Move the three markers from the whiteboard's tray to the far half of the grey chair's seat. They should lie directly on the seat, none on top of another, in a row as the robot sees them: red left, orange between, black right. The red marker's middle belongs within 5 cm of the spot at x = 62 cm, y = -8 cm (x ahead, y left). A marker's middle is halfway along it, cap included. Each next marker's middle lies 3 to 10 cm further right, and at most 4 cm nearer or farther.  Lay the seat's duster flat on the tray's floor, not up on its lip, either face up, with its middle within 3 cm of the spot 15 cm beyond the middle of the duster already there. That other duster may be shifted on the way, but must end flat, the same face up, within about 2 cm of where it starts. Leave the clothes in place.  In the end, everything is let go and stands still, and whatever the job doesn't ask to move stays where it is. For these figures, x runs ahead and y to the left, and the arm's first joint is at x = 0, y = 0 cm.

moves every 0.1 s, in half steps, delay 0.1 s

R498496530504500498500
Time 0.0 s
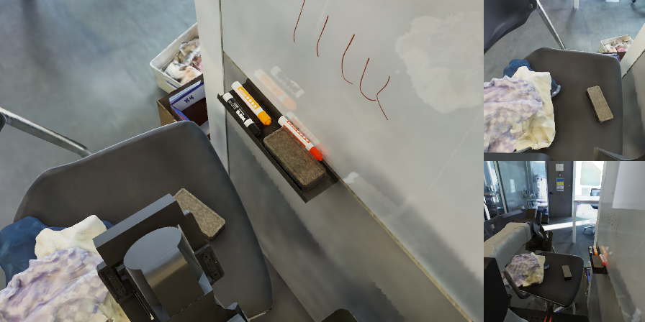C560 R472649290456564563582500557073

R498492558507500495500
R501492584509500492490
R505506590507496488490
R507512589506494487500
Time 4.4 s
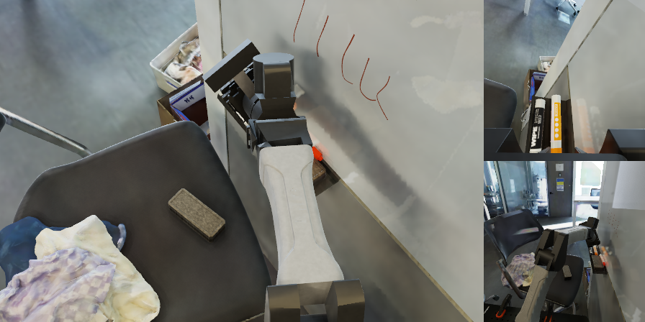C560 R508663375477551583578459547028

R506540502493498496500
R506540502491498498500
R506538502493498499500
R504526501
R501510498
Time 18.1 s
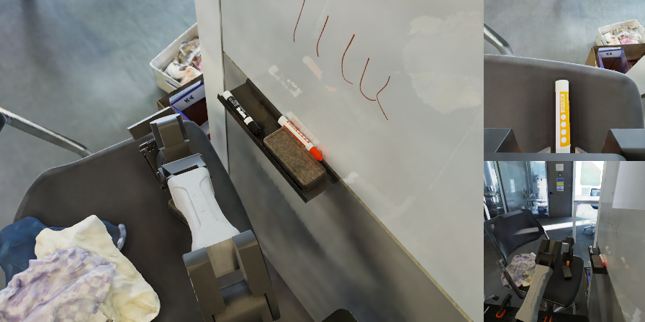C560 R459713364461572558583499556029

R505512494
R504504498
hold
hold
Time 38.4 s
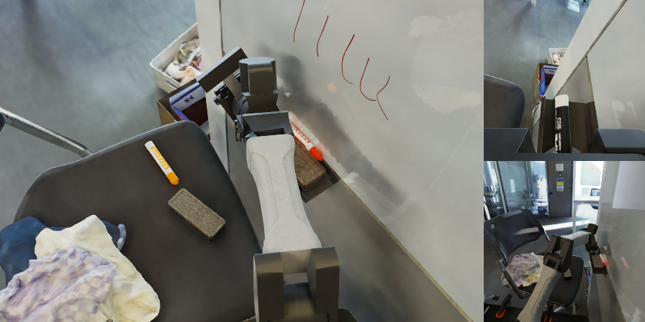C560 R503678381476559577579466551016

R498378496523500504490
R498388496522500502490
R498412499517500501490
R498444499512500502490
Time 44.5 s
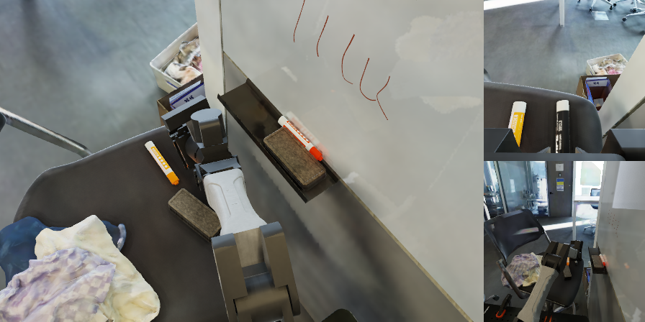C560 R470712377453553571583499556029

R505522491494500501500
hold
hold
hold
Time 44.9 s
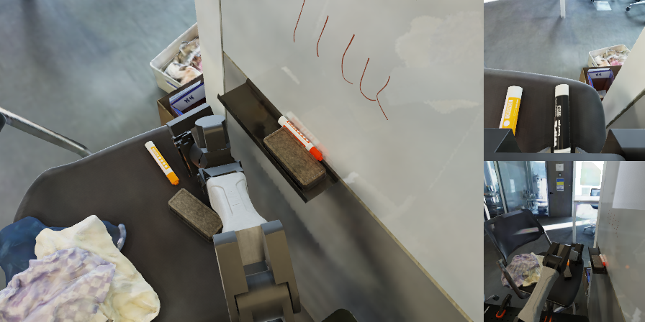C560 R471716376454556569583500556029

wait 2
R496472505504498501500
R495444509509498502500
R496410515514498502500
R495378519522500502500
R498340522526500493500
R498346522526500493500
R502326525533502483500
R504356527528502485500
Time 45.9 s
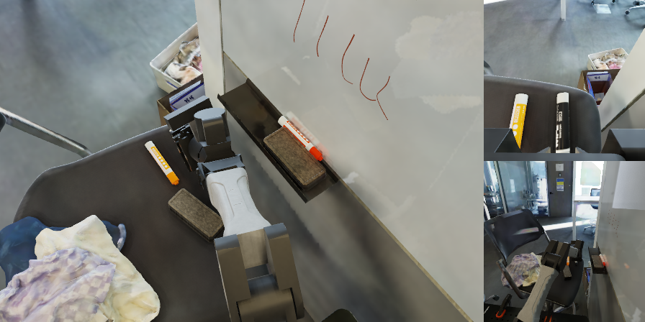C560 R472706375454555570583497556029

R509342520530504473500
R501356521529502480500
R503328518534502471500
R499338523534502478500
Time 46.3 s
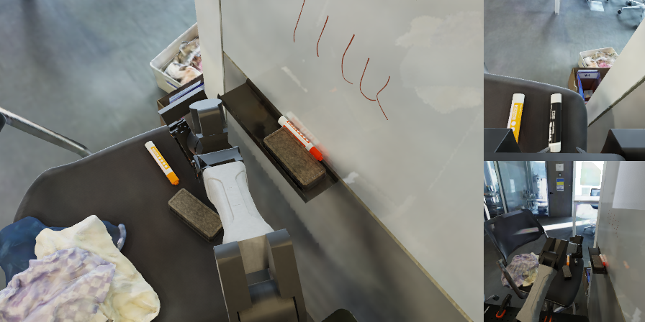C560 R474699374461559571582487556029

R500356526533502486500
R508340515532502477500
R521326499529504465500
R515334504530502470500
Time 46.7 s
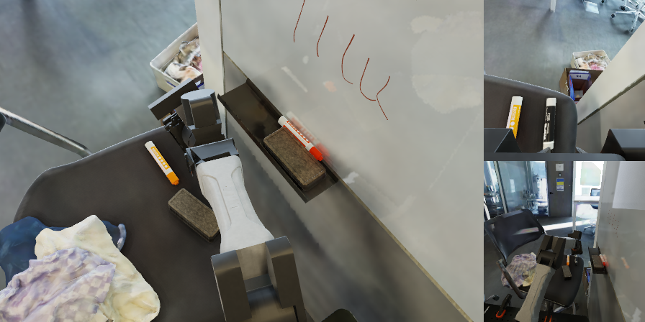C560 R477692373469563571580476556029

R503340518535500483500
R527346512529504477500
R554352498524508465500
R546364502524506471500
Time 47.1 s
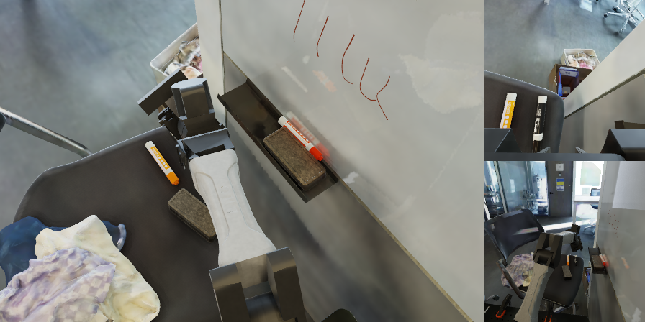C560 R480683371477564573576465555029

R558362509526508472500
R573370506521510471500
R576378503517512470500
R591386506517514470500
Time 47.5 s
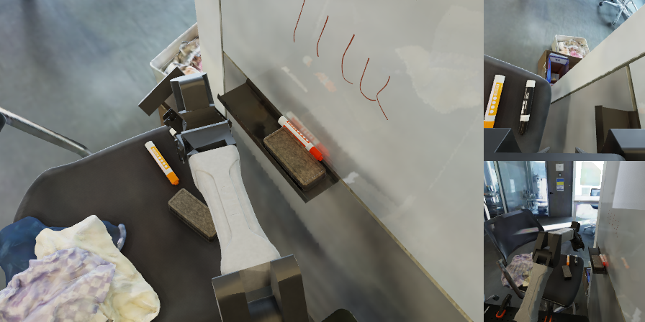C560 R487678369487568572571455555029

R603388508517514470500
R601398504514514470500
R574398505516510477500
R560398509518508481500
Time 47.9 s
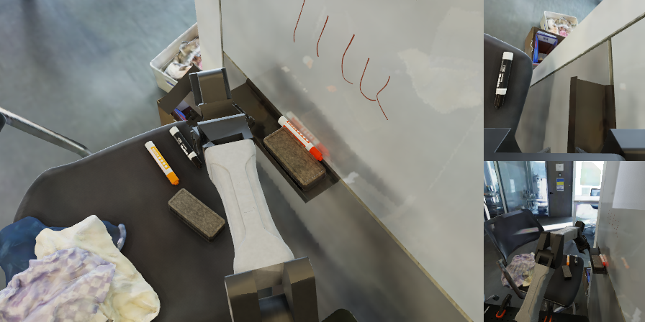C560 R501677369501571570568448552029

R552404507516508484500
R550410505517508486500
R549414510516508487500
R540420508515506489500
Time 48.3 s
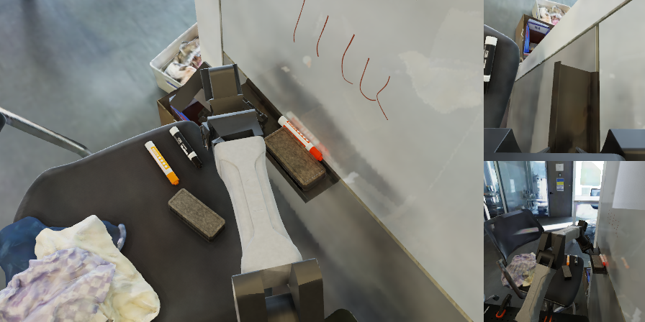C560 R505675369505571570566445551030

R543424507516506490500
R545428511516508490500
R551432511516508490500
R555434512516510490500
R561436511513510490500
R564438511513512490500
R562438513515512489500
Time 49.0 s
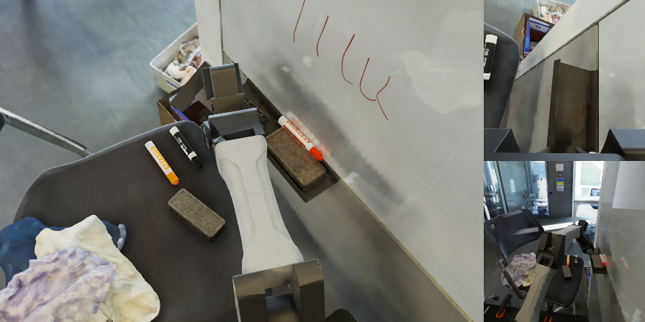C560 R506675368505572569566446552030

R562436513515512489500
R562438513515512489500
R562436513515512489500
R562436513516512487500
R562436513516512487500
R562438513516512487500
R562438513515512489500
R546434507513512487500
R533432501516512487500
R524430499516512487500
R521432499516512487500
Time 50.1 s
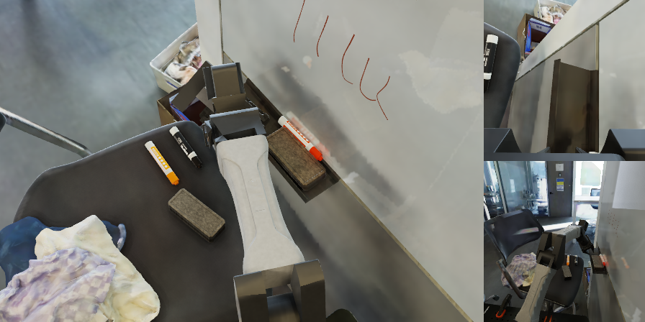C560 R506675368505572569566446552030

R519412495515512489500
R515392492513510490500
R513390497516508493500
R505404512524506496500
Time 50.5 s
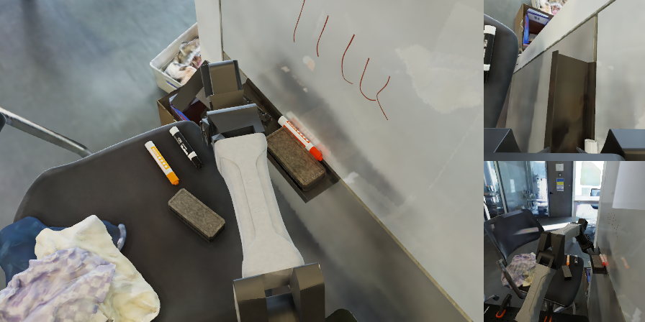C560 R508669366510572569565443550030

R505436507515504497500
R503444503513504497500
R502444504514504499500
R502444504514504499500
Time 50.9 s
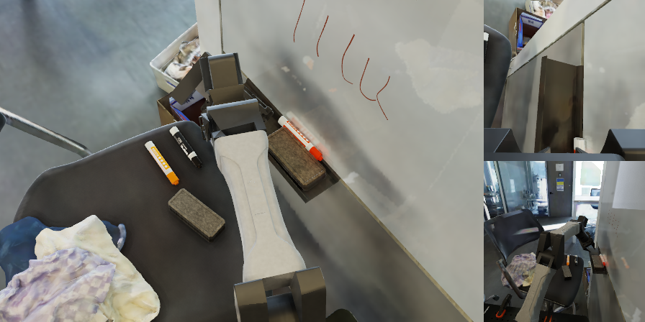C560 R508668367511571569565442549030

R502448504514504499500
R503454503511502499500
R500462500510500501500
R497468500507500501500
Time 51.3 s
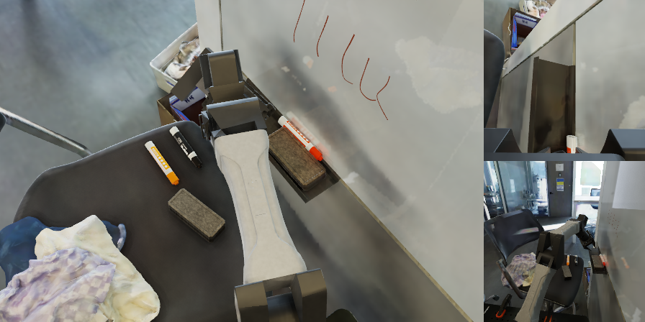C560 R509664367513569571565440546030

R497478500
R496494499
R495508496
R497510497
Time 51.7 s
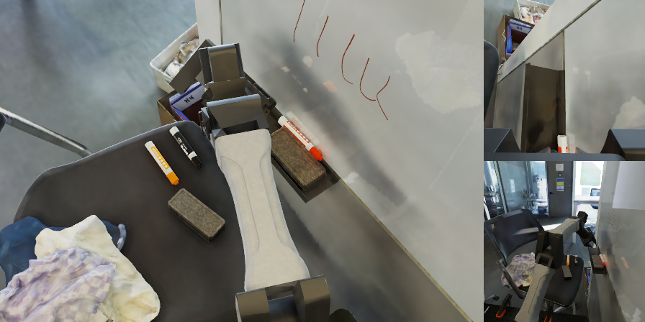C560 R509660368513566574566438543030

R497510497
R497510497
R497508500
R498508499
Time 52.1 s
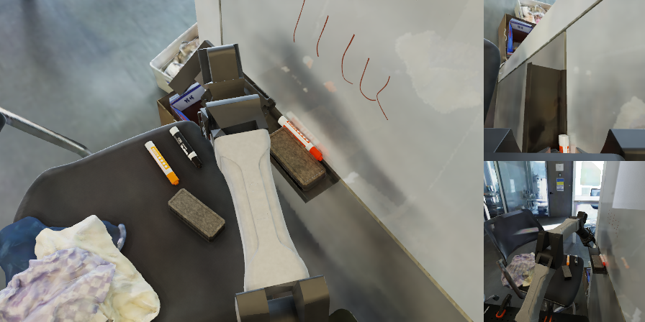C560 R509660367513566574566438544030

R500508500
R500508500
R500508500
R500508500
R500508500
R500508500
R500508500
R513512506
R525516510502498501500
R531518513
R533520507
R533508507
R528506507
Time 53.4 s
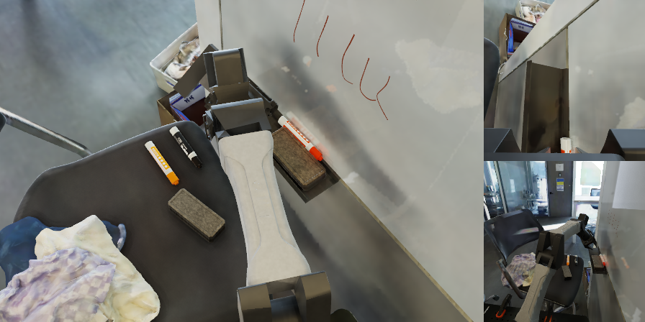C560 R511664369513567574566439544030

R520510507
R517512504
R520510504
R520506504498498499500
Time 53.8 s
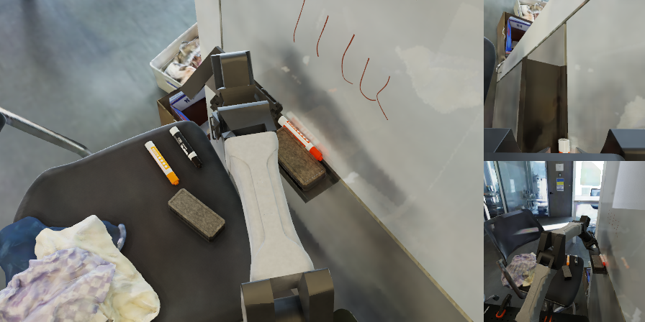C560 R513667370513567574566439544030

R519498503
R516494503
R513494503
R513494503
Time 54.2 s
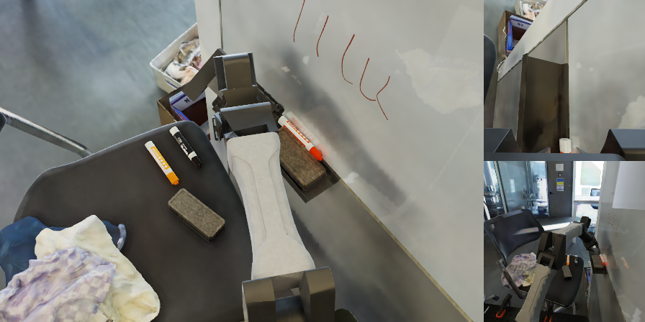C560 R513667370513567573566439544030

R513494503
R510494503
R507494504
R502494501
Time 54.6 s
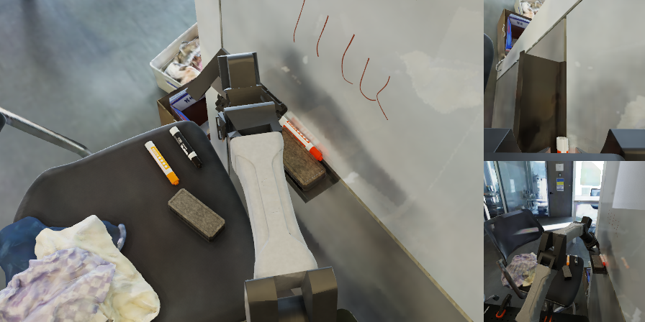C560 R515667370513567573566439545030

R499494502
R499494502
R499494502
R499494502
R499494502
R499496502
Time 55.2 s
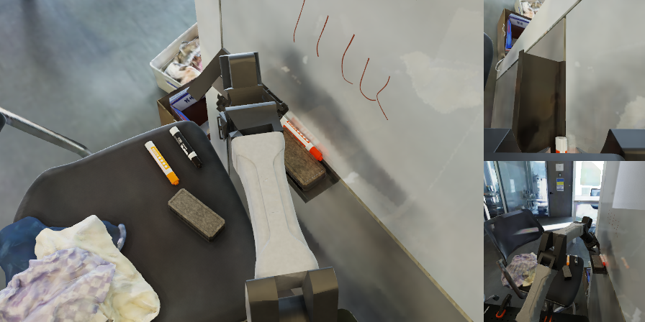C560 R515667370513567573565439545030

hold
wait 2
R501510506499500502500
R503522513497502500500
R504536517493504499500
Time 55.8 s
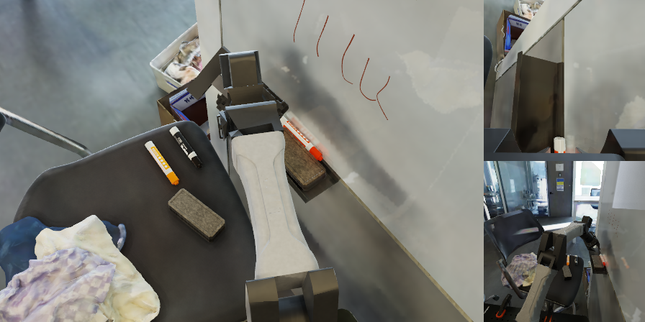C560 R515665371512566574565438544030

R507558519488504498500
R510584513483504499500
R512596507481504497500
R510580503486504498500
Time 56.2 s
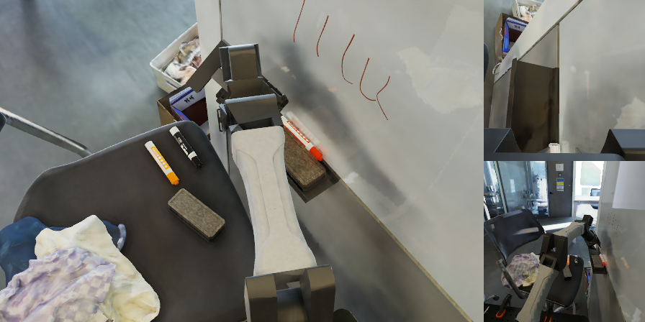C560 R515667373513567573566439545030

R511564499486506498500
R514560493487506497500
R516558490485508496500
R519558487484510494500
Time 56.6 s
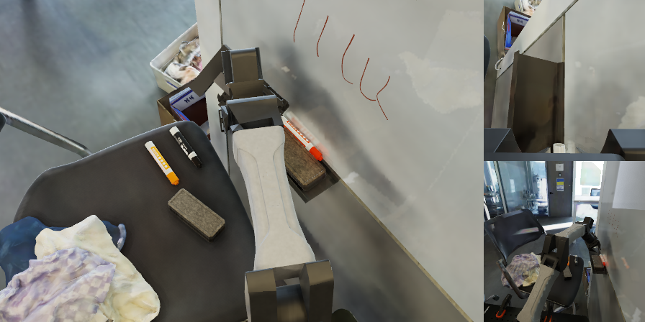C560 R516669373513568572565440546030

R520558485484510494500
R520554488487512494500
R522550487487512494500
R522550487487512494500
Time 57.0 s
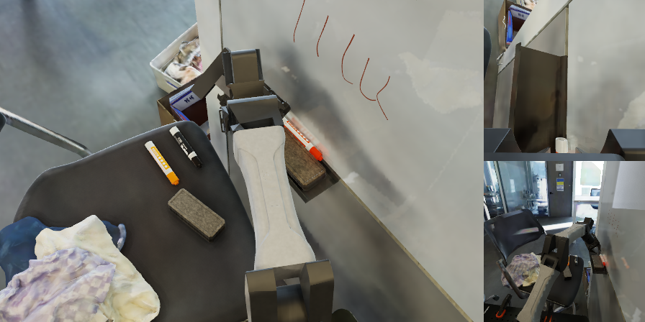C560 R517670371515571569565440547030

R518548491488510495500
R515546497491508495500
R513544497493508496500
R511544499493508496500
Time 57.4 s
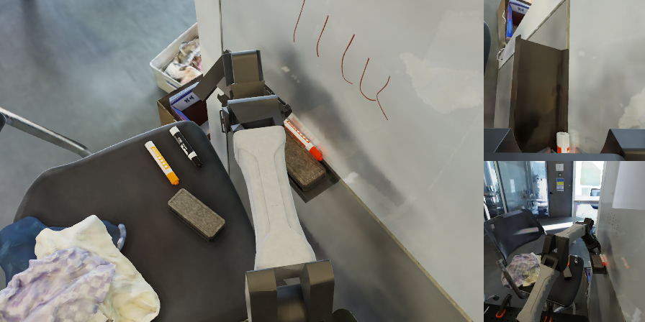C560 R518671369517572567565441547030

R511546499491506498500
R510544498491506498500
R507534498494504498500
R507526498494504498500
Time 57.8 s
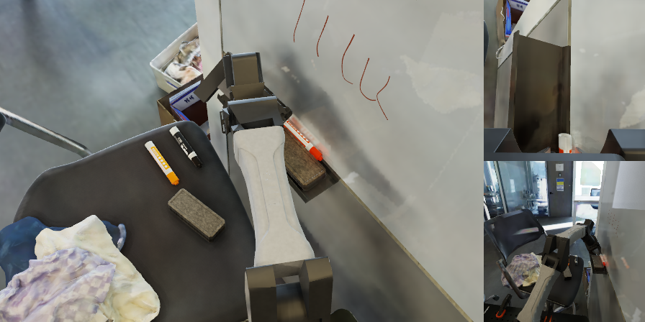C560 R518673370518572567566441546030

R505526497494502498500
R505524497494502498500
R507522495494502498500
R507522495494502498500
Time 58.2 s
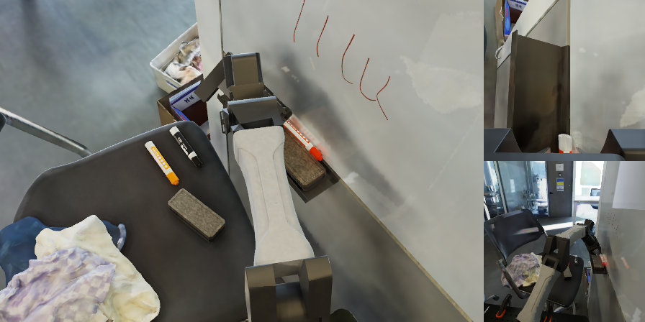C560 R519673370519572567566441546030

R503520500496500499500
R499520504497498500500
R496520507499496502500
R492516509500496503500
R490512509500494503500
R487512513502492504500
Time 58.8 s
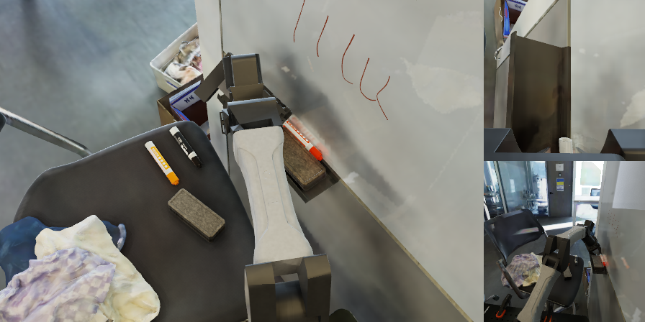C560 R518674371519572567566440545030

R488512511502492504500
R489512507499492504500
R489512501497494503500
R489512501497494503500
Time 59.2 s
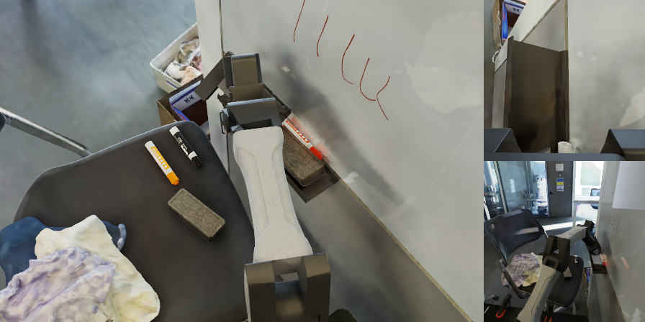C560 R518674372519570568567440544030

R490512502497494503500
R490512502497494503500
R490512502497494503500
R492510501497494503500
R493510499497494503500
R494510498
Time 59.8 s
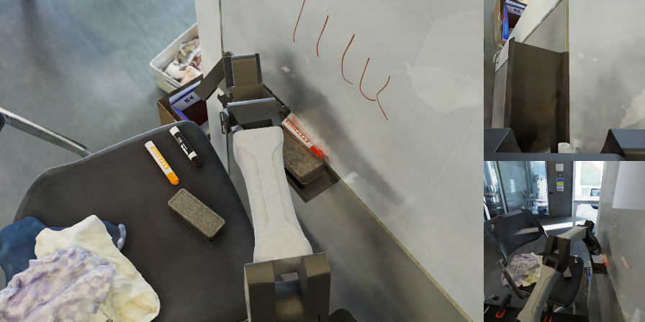C560 R518674373517570569566440545030

R495510496
R498508493
R498508493
R498506493
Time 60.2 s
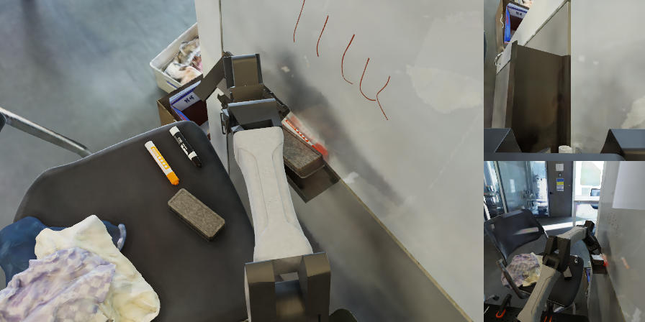C560 R517675373516570570566440546030

R501506493
R502504488496502499500
R504502485496502499500
R507498482494504498500
R508496478493504496500
R509488476494506498500
R510480475495506496500
R508470475497504497500
R508460475500504500500
R505450478503504500500
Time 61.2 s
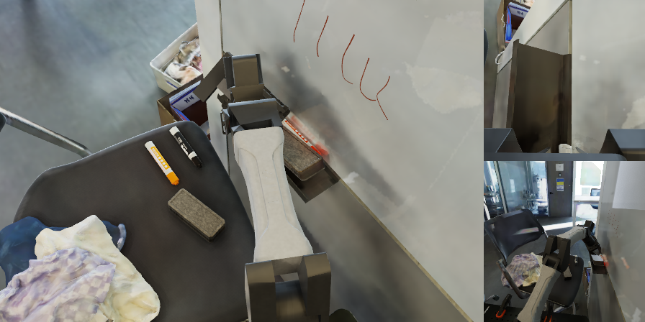C560 R518675372516571569566441547028

R504442480506504499500
R503442481507504501500
R500444484507504501500
R500446487507504501500
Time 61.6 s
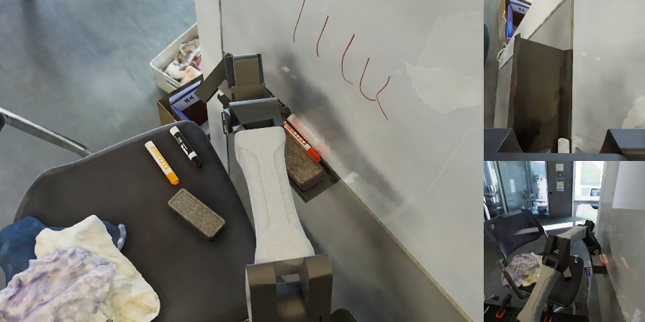C560 R518674371516572567565441547028

R500446487508504499500
R500444487508504499500
R500446487508504499500
R498448493510502501500
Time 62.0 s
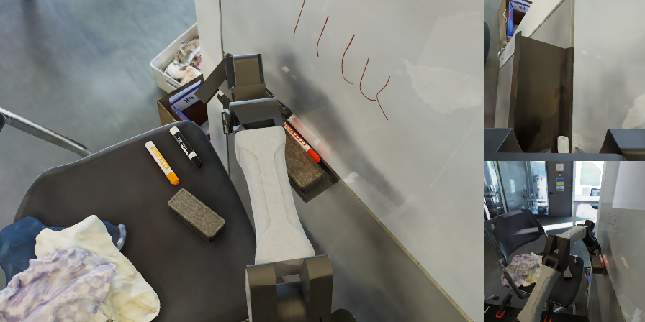C560 R518674370517573566566442548028

R498448496510502501500
R501452498510502501500
R502460504510502501500
R502472507508502499500
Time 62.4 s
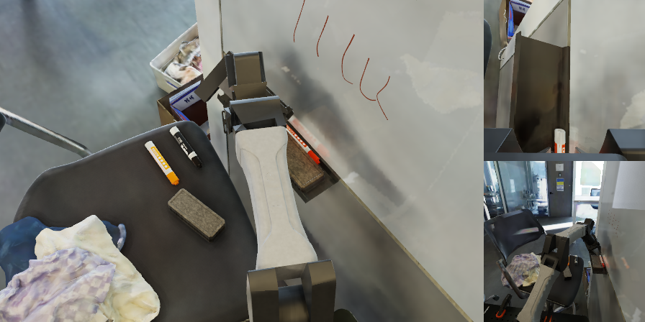C560 R518671369516572567566442547028

R501486506
R501492506
R501492506
R500496503
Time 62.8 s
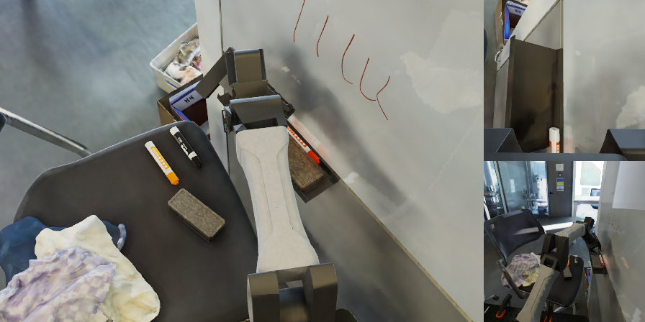C560 R519669369517571568566440545028

R500496503
R500496503
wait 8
R495506509502498501500
R494514516502494504500
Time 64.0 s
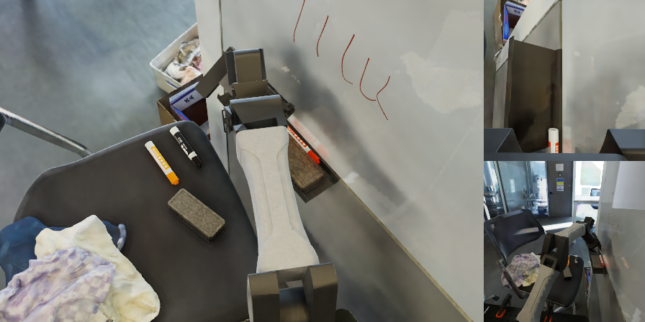C560 R519668370517570569567440544028

R491526521501492506500
R488540521498490506500
R489550517493492502500
R494562511489494501500
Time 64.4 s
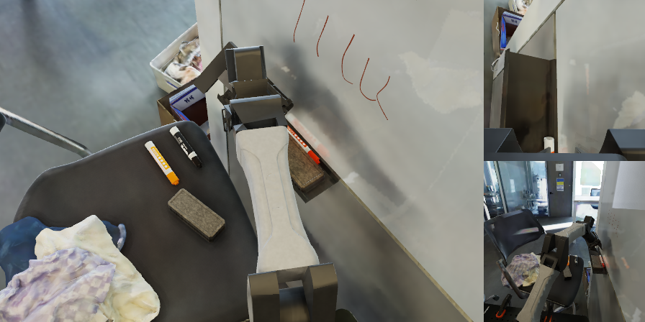C560 R517666373514567573567439542028

R498572506486496498496
R499584504484498497500
R499584504483498496500
R503588503481498497500
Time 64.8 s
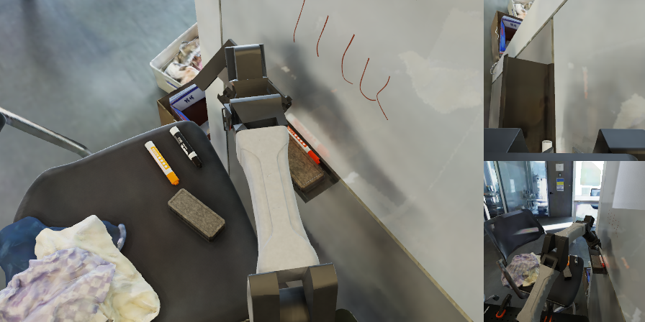C560 R517666373514566574567439541023

R506588502481498497500
R507582504483498496495
R510580503483498496495
R512584502483500496500
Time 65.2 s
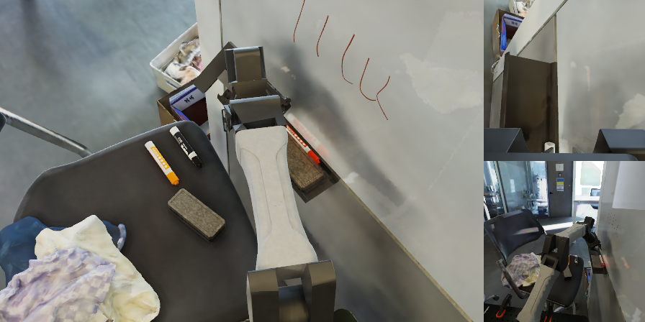C560 R517668374515567573567439542016

R513584503483500496500
R512580502483500496500
R512576502483500496500
R512572502485500496500
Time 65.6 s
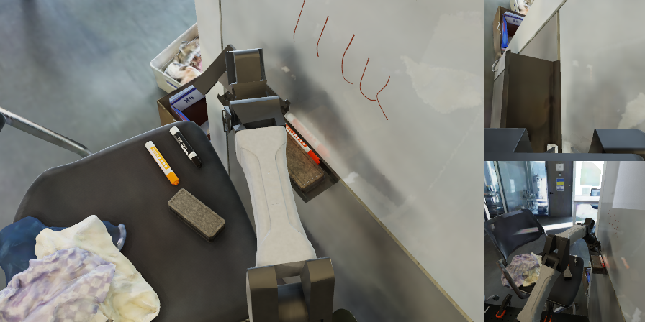C560 R517670374515568572567440543018

R511568499485500496500
R513568497485500496500
R513568497485500496500
R511564496485500496500
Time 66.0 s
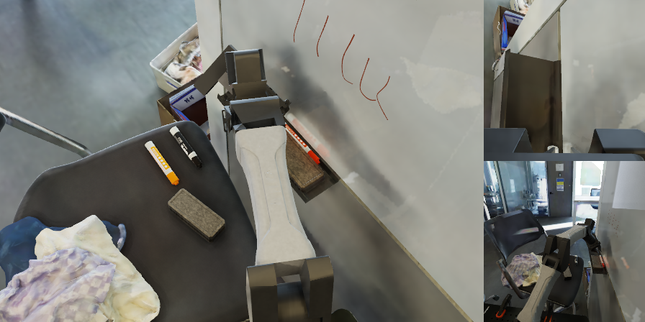C560 R518672374515568571567440543018

R507552495487498497500
R502532494491498498500
R504520495494500498500
R502516494
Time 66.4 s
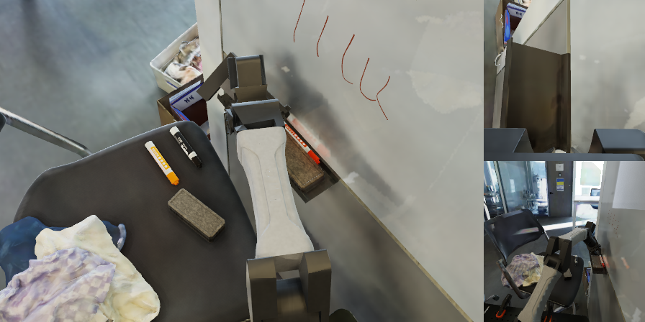C560 R518677375515570569567441545018

R502516494
R504516495
R504516495
R502516494
R502508494
R503498497
R501494498497500500482
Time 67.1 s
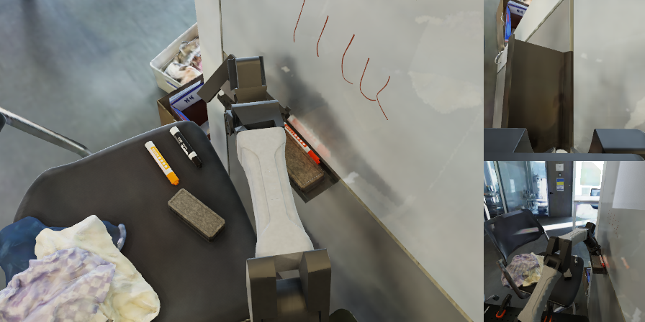C560 R519678374516571568566441546018

R500494500500500500482
R500496503502500501489
R500496503502500501490
R500498503502500501490
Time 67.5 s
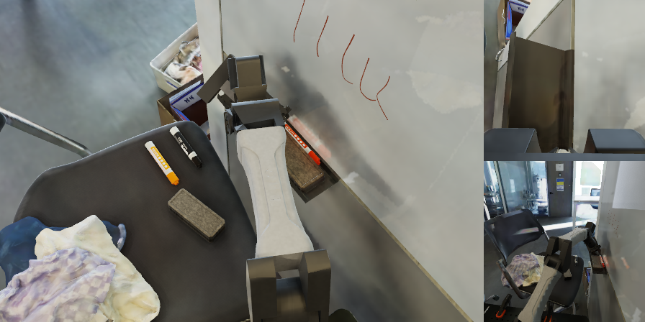C560 R519677374516572568565441547011

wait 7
R496494505503500503490
R494492508505498504490
R491490511506496505490
R490486512508494506490
R485486518509492508490
R481484523514490509490
R476484532515488510490
R500500500500500500490
R500500500
hold
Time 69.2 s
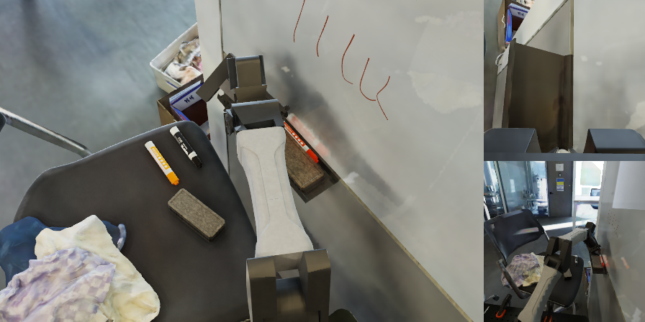C560 R518677375514571569566441547011

hold
R499490502502500501490
R497482500504500501490
R496474502
R496468499507498501490
R494466501507498501490
R496468499506498502490
R496468499507498501490
R496468499507498501490
R496468499506498502490
R496470499506498502490
R494468501506498502490
R496470499506498502490
R494460501507498501490
R493452499509498502490
R491444498512498502490
R491436498512498502490
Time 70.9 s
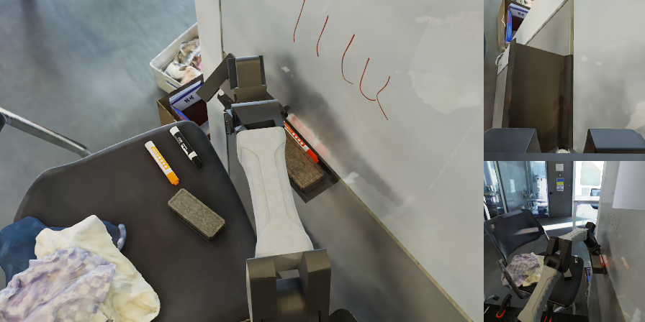C560 R518677375514571569566441547010

R491438498512498502490
R490446499512498502490
R490454499509498502490
R490460499507498501490
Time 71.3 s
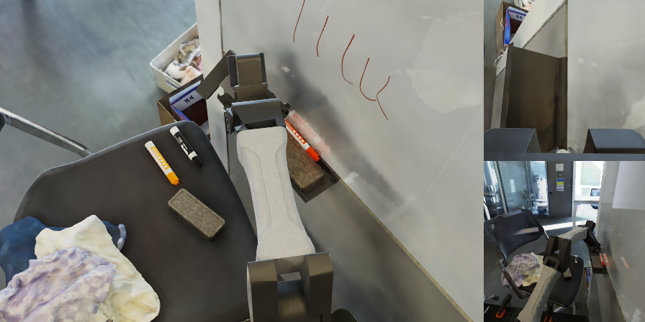C560 R518674375514569571566440545010

R492462501507498501490
R492462501507498501490
R492464501507498501490
R492466501507498501490
